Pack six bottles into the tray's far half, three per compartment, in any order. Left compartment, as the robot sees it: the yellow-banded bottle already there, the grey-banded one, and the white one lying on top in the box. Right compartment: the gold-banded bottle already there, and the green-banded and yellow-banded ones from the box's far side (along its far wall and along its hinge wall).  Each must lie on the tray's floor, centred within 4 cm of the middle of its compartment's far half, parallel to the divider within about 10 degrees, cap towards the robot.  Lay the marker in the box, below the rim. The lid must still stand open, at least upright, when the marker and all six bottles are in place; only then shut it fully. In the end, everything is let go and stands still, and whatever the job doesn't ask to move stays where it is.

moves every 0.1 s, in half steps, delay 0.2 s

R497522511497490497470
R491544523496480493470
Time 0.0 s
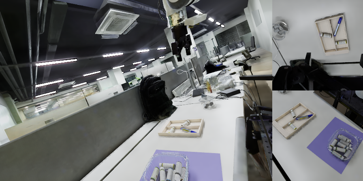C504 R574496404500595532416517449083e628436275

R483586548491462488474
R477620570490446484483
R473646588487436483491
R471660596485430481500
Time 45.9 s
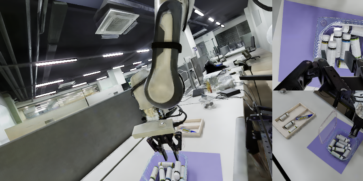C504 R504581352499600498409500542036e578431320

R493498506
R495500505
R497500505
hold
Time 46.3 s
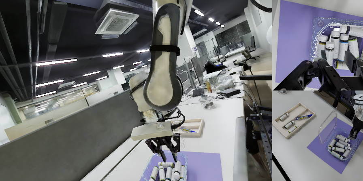C504 R502581353499600499409499542036e576432321

hold
hold
hold
hold
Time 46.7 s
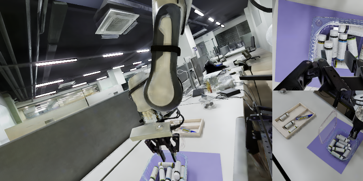C504 R502581353499600500410499543036e576432321

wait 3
R497530503
R491560506
R491584506
R488600509500502500500
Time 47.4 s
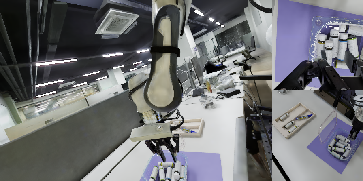C504 R502582354500600500410500543036e574433322

R487594507
R487582507
R491556504
R494534502502500506500
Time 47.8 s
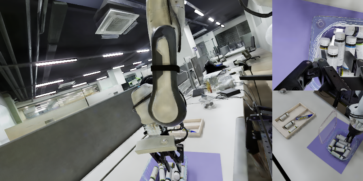C504 R502595354502600499410503543036e565438326

R496516501502500506500
R494504502502500506500
R496502501502500506500
R496502501502500506500
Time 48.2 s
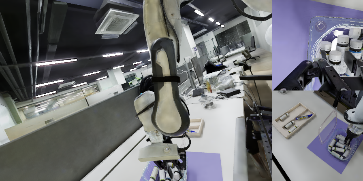C504 R502600354503600499410503543036e561441329

R496502501502500506500
R496502501502500506500
R498502501501500504464
R501500498501500504464
R503500497501500502468
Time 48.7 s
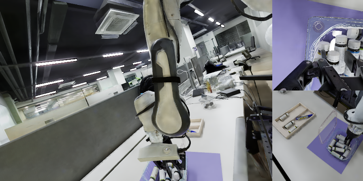C504 R501600354501600499410501543034e560442329

R509502496500500500476
R509502496500500500479
R509502496499500498479
R509502496499500498479
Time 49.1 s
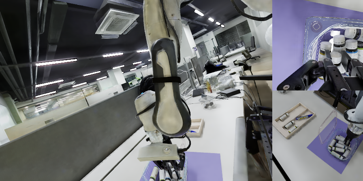C504 R501600355500600500410500543021e560442329

R507502496
R507502496
R507502496
R507502496
R515488494
R520474491
R515446494
R504418499
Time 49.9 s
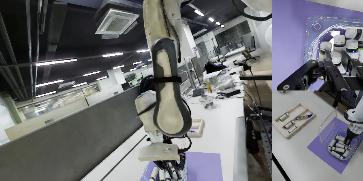C504 R501600354500600500410500543021e561441328

R496368509500478500490
R492324519500458500490
R496288526500434500490
R504268532499418502490
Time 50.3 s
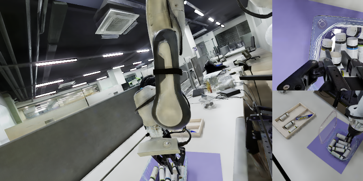C504 R502593354501600500408501539021e567437325

R511264541499410502490
R513268544499406502490
R526292570497410503490
R537314594496414501490
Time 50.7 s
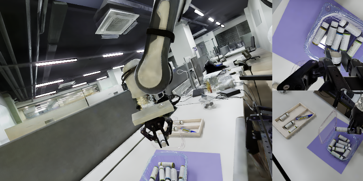C504 R503565360501600501400501501021e586428317

R554372629494432502490
R564420653494446502490
R569488662494458500490
R565536663496462499490
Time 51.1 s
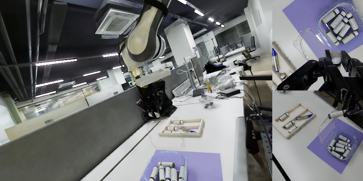C504 R509541374500600502407501463021e599426312

R553576658496464499490
R539600657498464501490
R530618655499466502490
R523626653499466502490
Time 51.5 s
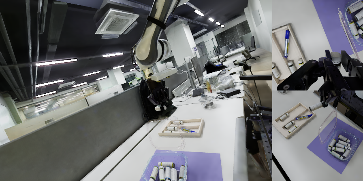C504 R523547396501600500415501448021e596427319

R521632652499468504490
R519634652501468504490
R516636651501468504490
R514636649502468506490
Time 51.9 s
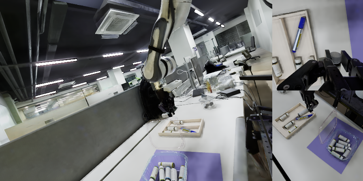C504 R532567415502600499424501435021e583433334

R504614627502472506490
R493592609502478508490
R479550578502484508490
R468516554502490508490
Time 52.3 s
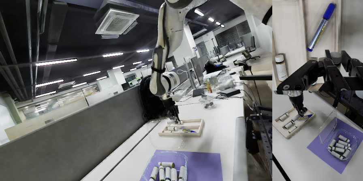C504 R540587431504600499433502425021e574444350

R464494538503494510490
R466482527503496510490
R471480524503496510490
R475482523500498508490
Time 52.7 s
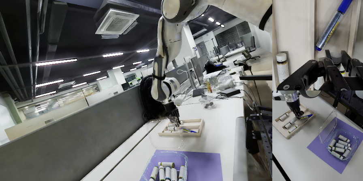C504 R540594437504600499436502423021e571450357

R480486520500498506490
R488490511
R497498503
R499502496
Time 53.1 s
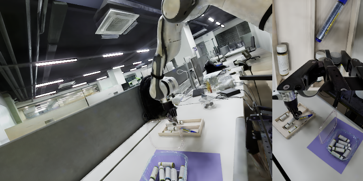C504 R537591440500600501437501422021e572450357

R500504494
R501504496
hold
hold
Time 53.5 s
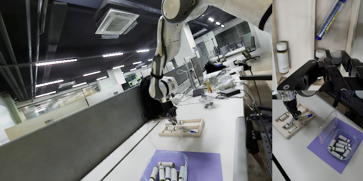C504 R536591440500600500438500422021e572450358

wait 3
R497524505
R494548510
R492568510
R492578510
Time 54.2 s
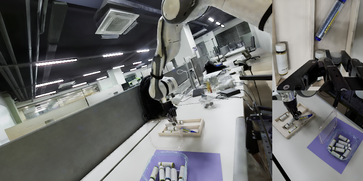C504 R536592440500600499438499422021e571451358

R493568512
R493554514507500502490
R494532516507500502490
R493514514507500504490
